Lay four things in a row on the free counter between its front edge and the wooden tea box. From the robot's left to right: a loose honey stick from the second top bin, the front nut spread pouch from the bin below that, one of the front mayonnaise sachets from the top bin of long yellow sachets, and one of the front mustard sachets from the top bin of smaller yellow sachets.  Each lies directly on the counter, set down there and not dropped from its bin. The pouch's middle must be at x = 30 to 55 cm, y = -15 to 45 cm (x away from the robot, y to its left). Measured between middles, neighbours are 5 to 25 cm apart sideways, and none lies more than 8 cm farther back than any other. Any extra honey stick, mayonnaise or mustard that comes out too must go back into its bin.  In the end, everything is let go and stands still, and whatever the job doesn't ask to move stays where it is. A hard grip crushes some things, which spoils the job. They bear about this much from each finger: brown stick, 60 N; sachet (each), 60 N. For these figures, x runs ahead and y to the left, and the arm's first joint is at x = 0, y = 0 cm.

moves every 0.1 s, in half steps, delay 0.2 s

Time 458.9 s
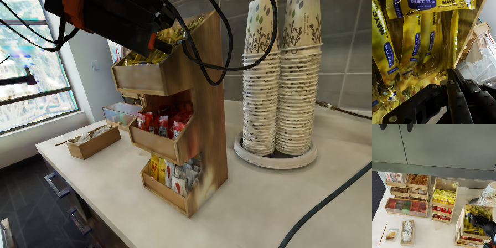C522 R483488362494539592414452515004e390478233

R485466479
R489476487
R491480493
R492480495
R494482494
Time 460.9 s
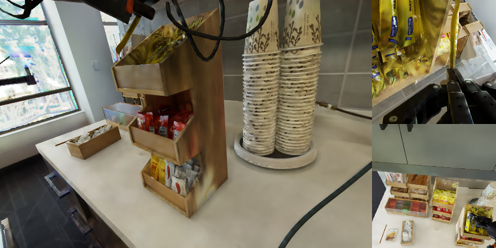C522 R480480359494540591414451516004e385476233

R475496486
R452492471
R407498458494502502497
R370504451490504505497
R361540487475512514497
R366576527461520519497
R384608570447524524497
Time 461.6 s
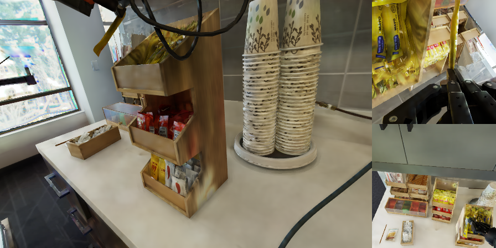C522 R469480353494545589415451519004e375475233

R404628597440526526497
R427640605436528524497
R443642604435528522497
R451644600441524518497
R454640595447520514497
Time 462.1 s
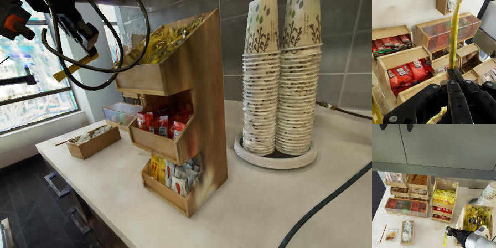C522 R446498367492570571428447544004e362466241

R456638593457512511497
R452634595465506510497
R448632598477498510497
R445632600482492507497
R445634600490486505497
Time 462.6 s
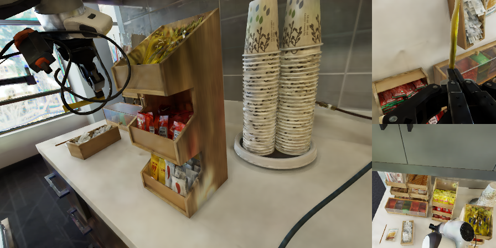C522 R434526383486588545438457565004e368449262

R443636600494482504497
R450632592498480502497
R458630583500478502497
R474618566502482498497
R488604553502486496497
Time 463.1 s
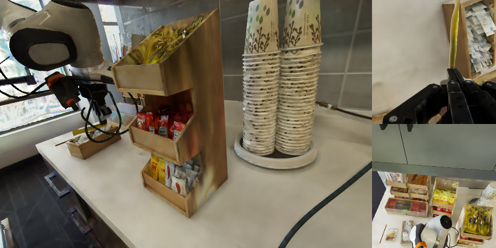C522 R421553399476590536435458563004e381441285

R503588538504492494497
R508576530504494494497
R511556521505496492497
R513540519505496492497
R511518517505496492497
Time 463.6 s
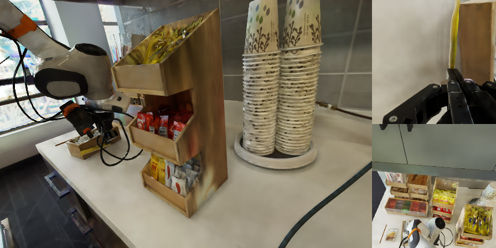C522 R417574405472590533433457560004e385441307

R509500517506496494497
R509498509504496494496
R506498506502498494496
R504498506502498494532
R504498506502498494532
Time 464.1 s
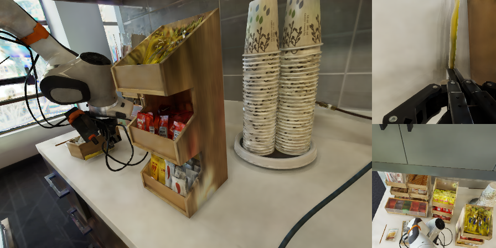C522 R418578407472590534432456559004e385441314

R502498506502498494529
R500494506502498496519
R500492504504498498509
R500492502
R500492500
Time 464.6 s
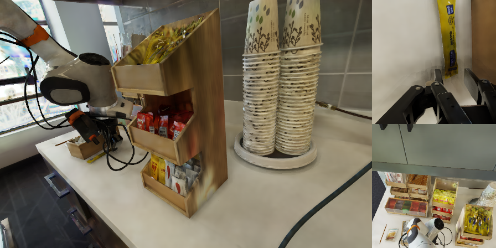C522 R419578407474590534431458559036e385441315

R498492500
R496492500
R496492500
R496494500
R496496498
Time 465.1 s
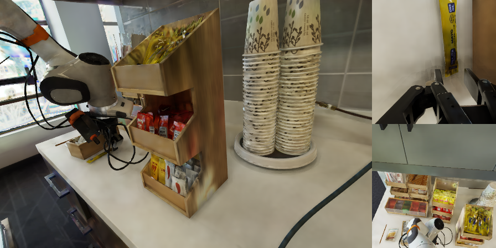C522 R419578407475590534430458558036e385441315

R496498498
R498500496
R498502496
R498502496
hold
hold
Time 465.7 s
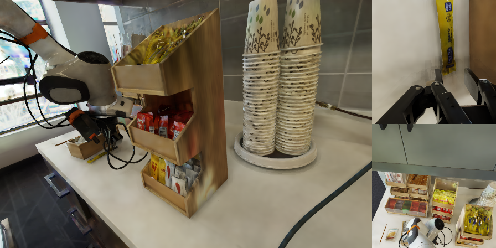C522 R419577408474590535430458558036e385441314

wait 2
R502476496
R506450494
R517416489503504492500
R523388484507510487500
R539362481518520473500
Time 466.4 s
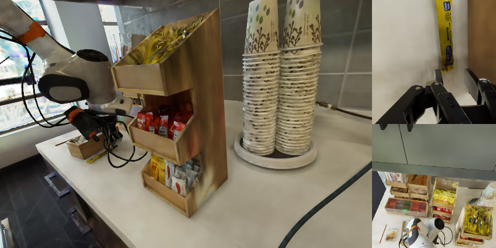C522 R420575408475590535430458558036e385441310

R555346480527528458500
R563338478533534448500
R563338476534536444500
R566342473534536442500
R568350471532534442500
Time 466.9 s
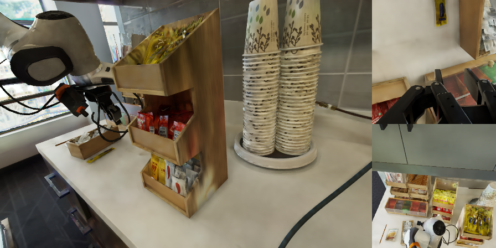C522 R431549407501587549429466562036e379441287

R574356473528530440500
R578360475526528440500
R585362478524524438500
R589366480520520439500
R587374482516516441500
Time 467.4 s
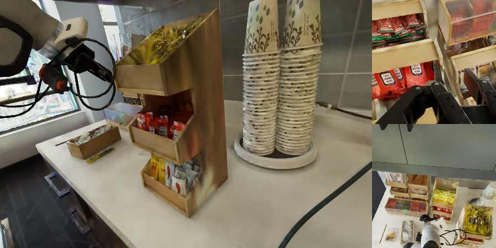C522 R446519403543565562431479569036e357444277

R587382486512514443500
R572408491507508455500
R560430496504504468500
R538458505501500482500
R523480514499498492500
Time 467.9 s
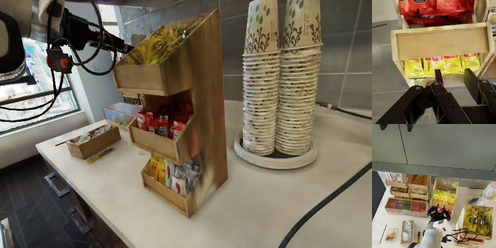C522 R462495397569537562434496575036e344445287

R511494521
R510500523
R508502524
R508504524
R509504519
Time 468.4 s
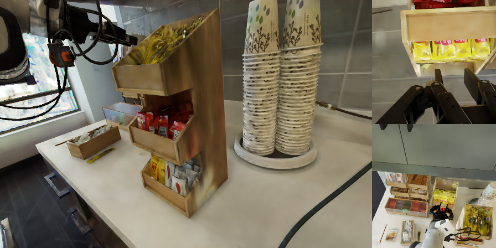C522 R464491396571533562435498576036e344445289

R507504516
R505502510
R500500506
hold
R496498498
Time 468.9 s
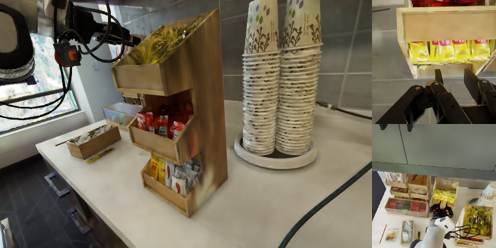C522 R466491399571534562434500575036e346444291

R496498496
R496500496
R498500496
R498500496
R498500494
